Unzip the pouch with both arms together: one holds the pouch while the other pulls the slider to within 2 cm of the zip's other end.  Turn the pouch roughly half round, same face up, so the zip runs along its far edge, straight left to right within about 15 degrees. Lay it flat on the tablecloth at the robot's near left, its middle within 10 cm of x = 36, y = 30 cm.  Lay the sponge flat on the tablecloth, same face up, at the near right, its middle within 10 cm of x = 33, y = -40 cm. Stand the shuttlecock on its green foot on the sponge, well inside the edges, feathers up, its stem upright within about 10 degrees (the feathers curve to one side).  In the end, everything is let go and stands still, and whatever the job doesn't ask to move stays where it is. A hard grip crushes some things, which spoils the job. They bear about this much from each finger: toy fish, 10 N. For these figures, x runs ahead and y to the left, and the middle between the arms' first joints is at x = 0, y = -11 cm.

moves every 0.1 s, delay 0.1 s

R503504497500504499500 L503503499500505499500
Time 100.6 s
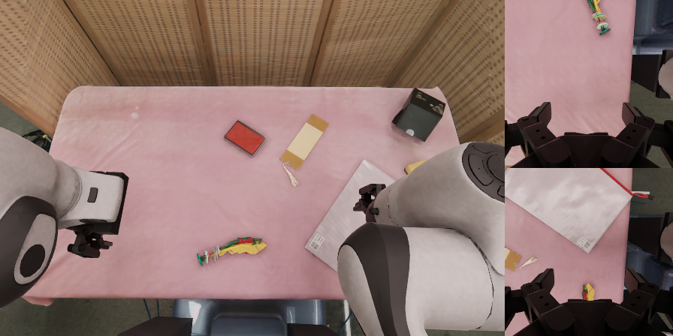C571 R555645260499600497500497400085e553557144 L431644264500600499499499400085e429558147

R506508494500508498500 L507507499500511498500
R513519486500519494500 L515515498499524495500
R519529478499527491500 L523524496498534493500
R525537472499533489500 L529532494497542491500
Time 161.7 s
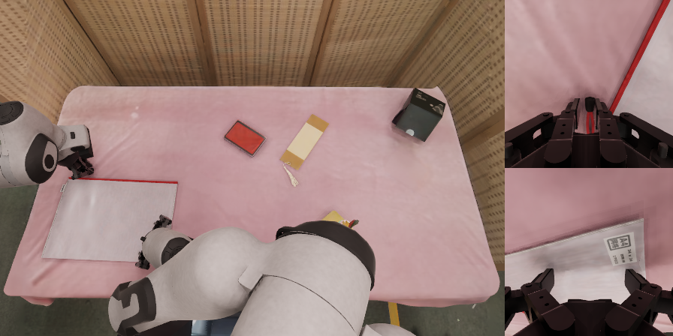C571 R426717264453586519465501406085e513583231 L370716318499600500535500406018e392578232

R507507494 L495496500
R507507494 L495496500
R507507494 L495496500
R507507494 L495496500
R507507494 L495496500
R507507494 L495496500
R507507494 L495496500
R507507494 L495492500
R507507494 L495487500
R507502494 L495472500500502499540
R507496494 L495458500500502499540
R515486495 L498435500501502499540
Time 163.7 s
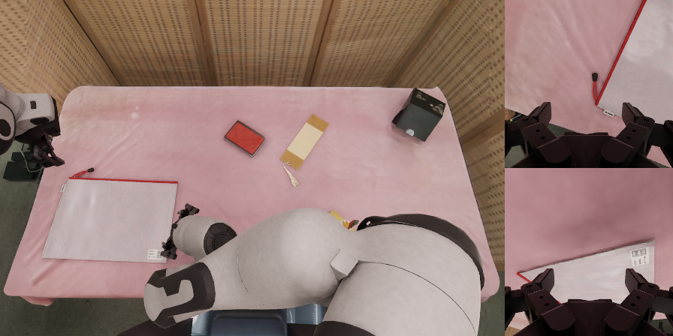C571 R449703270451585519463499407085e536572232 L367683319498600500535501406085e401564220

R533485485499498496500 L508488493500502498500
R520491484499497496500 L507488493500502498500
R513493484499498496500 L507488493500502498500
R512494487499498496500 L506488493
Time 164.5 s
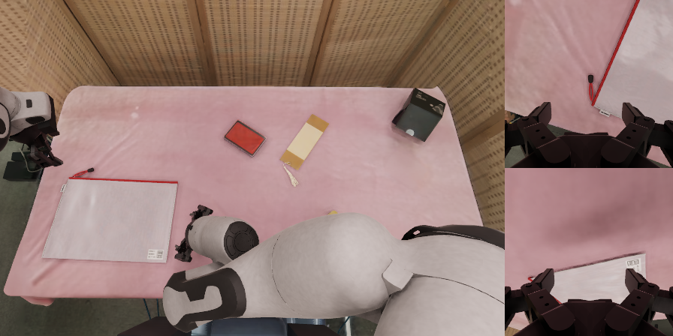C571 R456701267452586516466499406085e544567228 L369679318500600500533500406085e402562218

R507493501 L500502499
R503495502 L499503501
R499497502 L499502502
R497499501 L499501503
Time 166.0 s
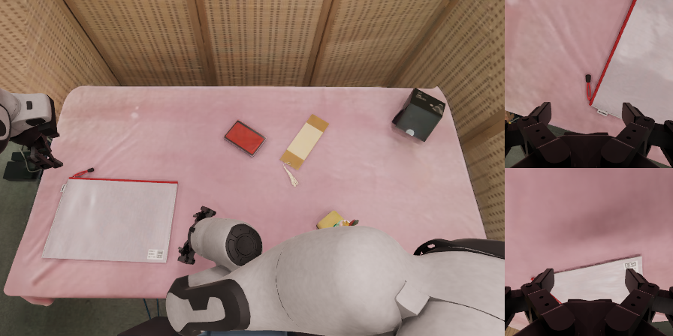C571 R458700266454587517466500406085e544565225 L369680317500600500533500406085e403562217

R499500503 L499500502
R500500502
hold
hold
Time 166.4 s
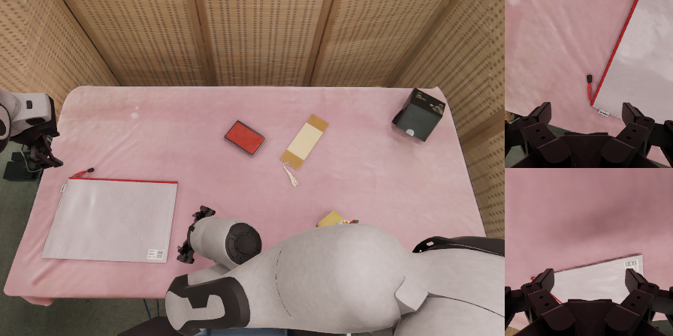C571 R457700267453587517466500406085e544565226 L369680318500600500533500406085e402562218

hold
hold
hold
hold
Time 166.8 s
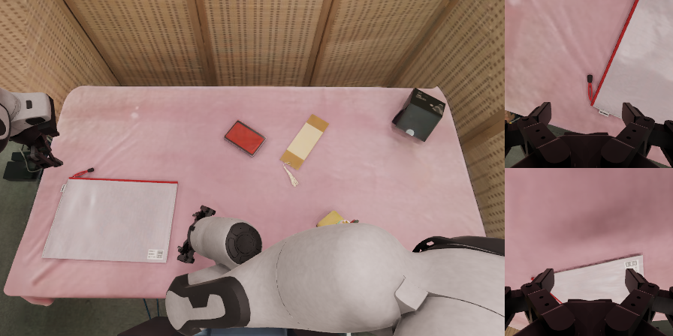C571 R457700267453587517466500406085e544565226 L369680318500600500533500406085e402562218

done
